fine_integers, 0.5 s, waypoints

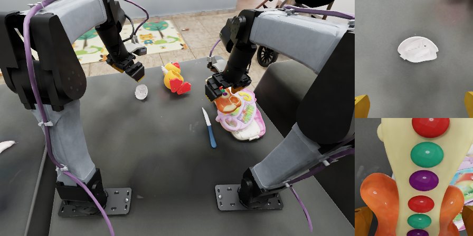R 311 -180 138, 7 2 -100, 42 -91 1, 84. L 422 164 136, 10 -15 -98, -63 -77 5, 87. Camera -63 6 529, 57 -4 -82, -3 -100 3
31088,-18004,13757,-30647,-6718,-1083,8362,42220,16421,13611,28545,-10080,2141,8693

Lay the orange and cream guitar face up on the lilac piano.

30859,-25000,13757,-30282,-7385,-1628,4264,43594,15576,10811,27353,-11601,105,9274
